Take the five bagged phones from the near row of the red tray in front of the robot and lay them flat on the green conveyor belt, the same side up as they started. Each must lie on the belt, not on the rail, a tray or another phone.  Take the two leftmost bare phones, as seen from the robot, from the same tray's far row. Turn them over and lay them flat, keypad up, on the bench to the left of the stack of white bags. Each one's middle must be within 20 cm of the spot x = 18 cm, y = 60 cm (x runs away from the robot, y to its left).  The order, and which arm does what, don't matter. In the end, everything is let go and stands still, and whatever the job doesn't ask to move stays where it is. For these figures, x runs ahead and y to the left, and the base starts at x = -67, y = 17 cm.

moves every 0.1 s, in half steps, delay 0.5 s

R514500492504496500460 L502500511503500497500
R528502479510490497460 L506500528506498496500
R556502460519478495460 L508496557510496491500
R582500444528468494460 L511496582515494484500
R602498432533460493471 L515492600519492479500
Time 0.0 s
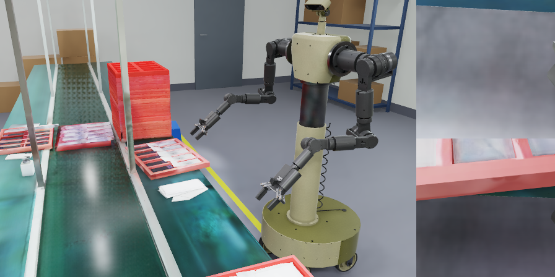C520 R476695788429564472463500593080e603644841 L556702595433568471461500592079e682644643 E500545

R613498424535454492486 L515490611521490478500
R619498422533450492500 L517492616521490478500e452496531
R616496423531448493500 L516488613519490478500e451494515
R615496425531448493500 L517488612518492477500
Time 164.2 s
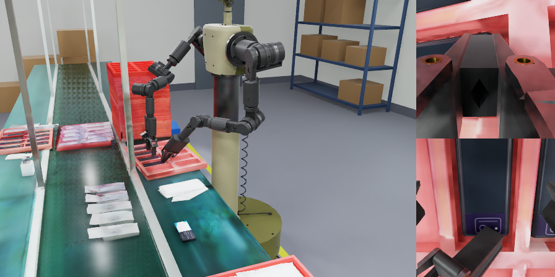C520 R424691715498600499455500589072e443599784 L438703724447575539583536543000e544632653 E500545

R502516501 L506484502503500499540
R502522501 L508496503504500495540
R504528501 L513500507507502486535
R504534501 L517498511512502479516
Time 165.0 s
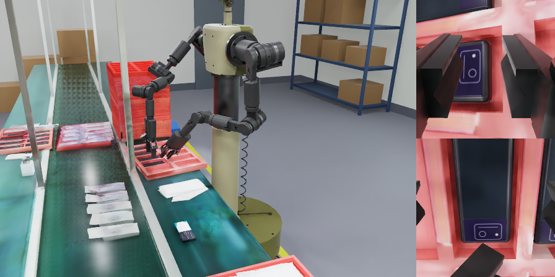C520 R424695715498600499456500590072e443599783 L440699725450577540584532544032e544632653 E500545

R500516500 L502510501505500487500
R500508500 L500504500503500492500
Le488498485
Le492500487
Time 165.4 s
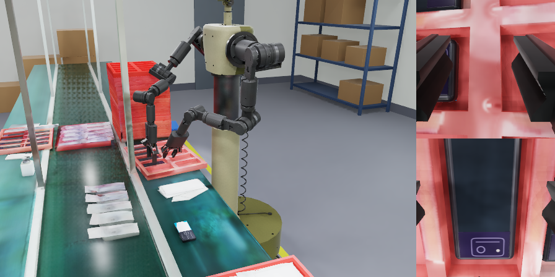C520 R424702715498600498455500589072e445600783 L445699727465580548588512545040e538631651 E500545

hold
hold
hold
R500502500 L502506501
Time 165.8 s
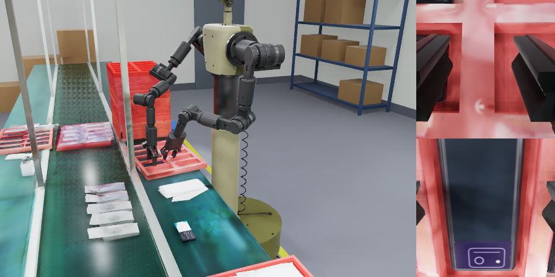C520 R424705715498600498455500589072e446600782 L445701728472581551589502546040e533629650 E500545

R500504500 L503514503
R500504500 L505512504
R500506500 L508508503
R501504498 L506508502
R501504498 L504510501
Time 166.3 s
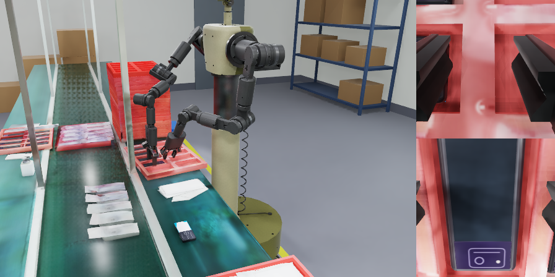C520 R424705715498600498455500589072e446600782 L445701728472581551589502546040e532629649 E500545

L500510500
L496510499
L496508499e491498488
L497506497e492498487
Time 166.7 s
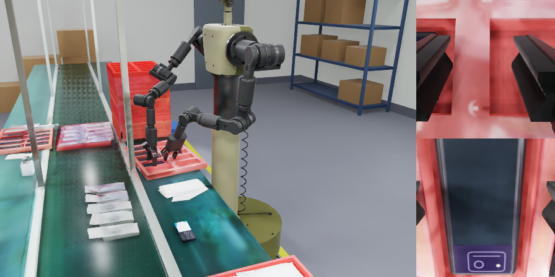C520 R424706715498600498455500589072e446600781 L446703728472581551589502546040e533629649 E500545

L493502495
L491502497
L491500495
L491498495
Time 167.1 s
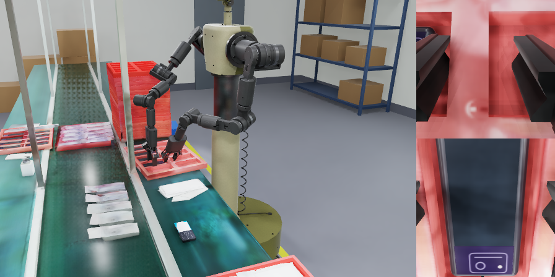C520 R424706715498600498455500589072e447600781 L446705728472581551589502546040e533629649 E500545

L492496497
L494494498
L496492499
L497492497
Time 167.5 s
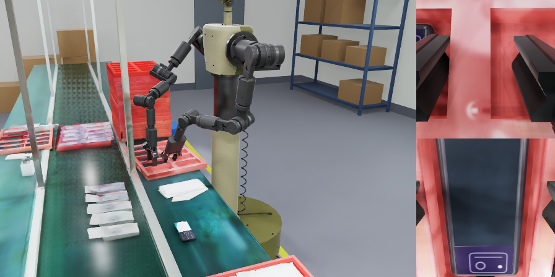C520 R424706715498600498455501589072e447600781 L446706728473581551589501546040e531629648 E500545

L497490497
L497490497
L496490499
L496488499
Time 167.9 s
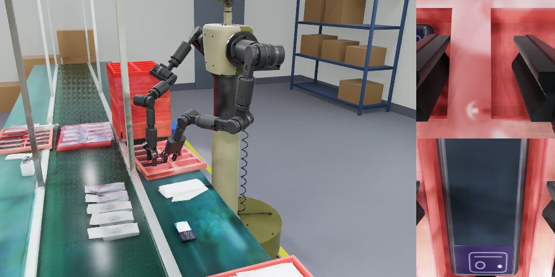C520 R424706715498600498455501589072e447600781 L445706728473582551589501546040e530629648 E500545

L497488497
L497488497
L496488499
L496488499
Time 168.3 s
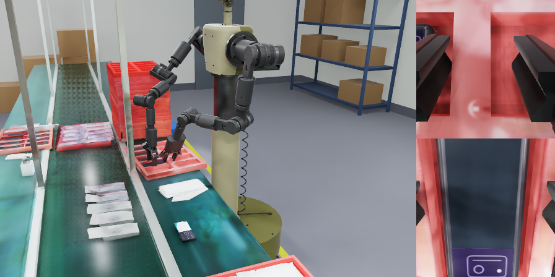C520 R424706715498600498455501589072e447600781 L445705728473582551589501545040e530629648 E500545

L495486496
L495486496
L494488498
L494488498
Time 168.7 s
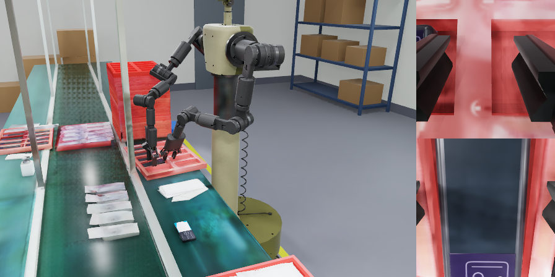C520 R424706715498600498455501589072e447600781 L445702728473582551589501545040e530629648 E500545

L495488496
L495488496
R499496502502500501495 L494488498
R499492502502500501495 L492488497
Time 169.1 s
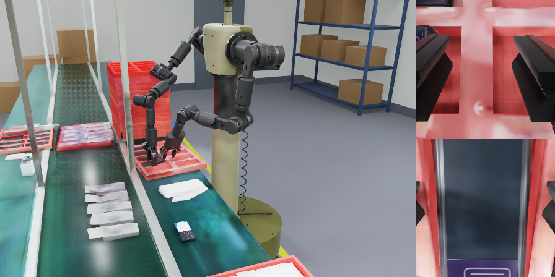C520 R424706715498600498455501589072e447600781 L445700728473582551589501545040e530629647 E500545

R501492498500500500490 L495492496
R501494498498498499494 L497496497
R500494500500498500491 L498500499
R500494500500500500495
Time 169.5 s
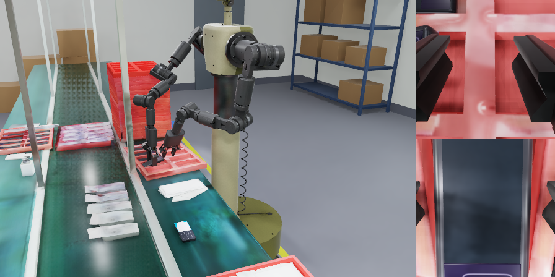C520 R424706715498600498455501589072e447600781 L444697727473582551589501545040e529628647 E500545

R500494500500500500490
R500496500500500500494
R500498500500500500486
R502498501500500500491
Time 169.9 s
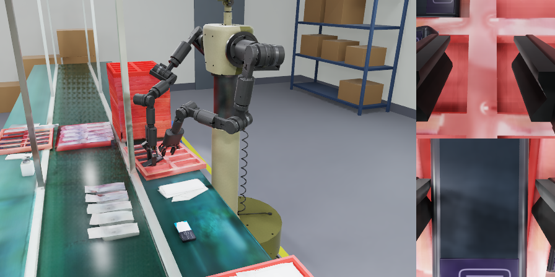C520 R424705715497600499455500589060e446600781 L443696727473582551589501545040e528628647 E500545

R500498500500500500491
R500500500500500500491
hold
hold
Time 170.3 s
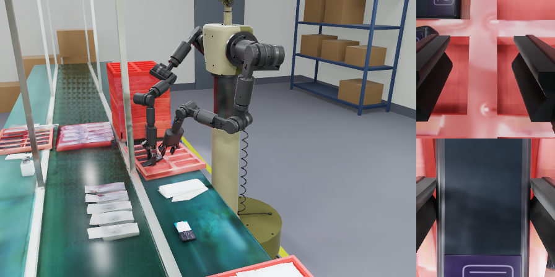C520 R423704715497600498455500589055e446600782 L443696727473581551589501545040e528628647 E500545

L521490501506500502500
L542482502511502504500
L558476487515504505500
L563468471519504507500
R501496503 L552474450520506505500
R503492503 L535478432520506505500
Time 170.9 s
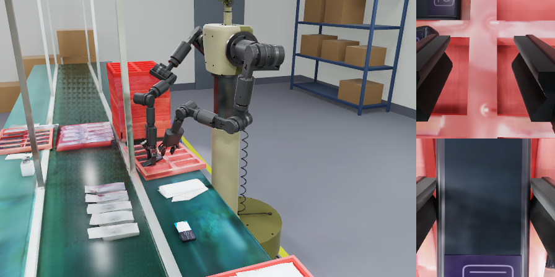C520 R423704715497600498455500589054e446600782 L443695727472581552589502545040e530629646 E500545

R504486501 L529480423520504505537e550490414
R502480501 L526476426520502505537e546482417
R502464501 L525476428520502505528
R504448501 L526476426519504507510
